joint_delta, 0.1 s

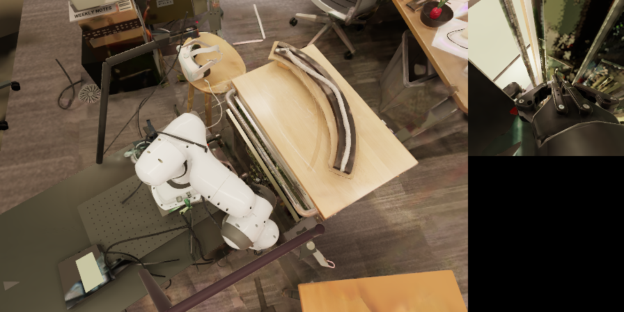R joints -66 98 -2 -94 68 52 53, 299 -106 536, 60 47 65, 71 6 -70, 8. Camera -3 -391 1685, 19 34 -92, 87 -49 0

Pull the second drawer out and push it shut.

R521476517475555532565492
